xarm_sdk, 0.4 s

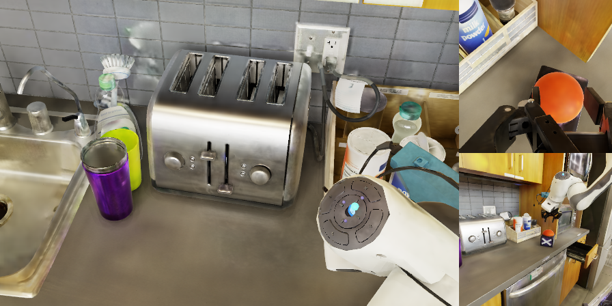R 523 52 196, 54 -35 -77, -57 -82 -3, 50. Camera 14 167 818, 68 25 -69, 35 -94 0
arm.set_servo_cartesian([523.0, 51.6, 195.6, -177.7, -39.9, -36.6])
arm.set_gripper_position(491)

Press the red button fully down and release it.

arm.set_servo_cartesian([509.7, 50.8, 208.8, -180.2, -39.9, -35.0])
arm.set_gripper_position(848)
